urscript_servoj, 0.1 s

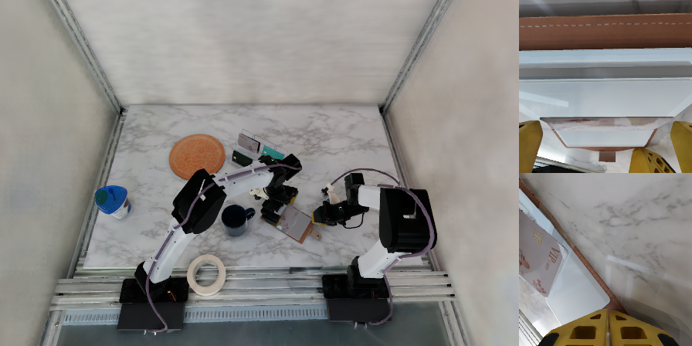R joints -1 94 36 -32 -41 -5, 220 -205 12, 2 64 -76, 2 -77 -64, 0. L joints -51 133 105 -56 19 -108, 245 -99 28, -20 -28 -94, 81 -58 0, 84. Camera -160 16 970, 51 -3 -86, -2 -100 2
servoj([-0.0231, 1.6408, 0.6197, -0.5579, -0.7094, -0.0791]) # right
rq_move(255) # right
servoj([-0.8930, 2.3177, 1.8300, -0.9707, 0.3235, -1.8779]) # left
rq_move(24) # left

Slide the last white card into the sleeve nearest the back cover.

servoj([-0.0194, 1.6491, 0.6151, -0.5606, -0.6956, -0.0758]) # right
servoj([-0.8998, 2.2924, 1.7801, -0.9225, 0.3515, -1.9171]) # left
rq_move(40) # left
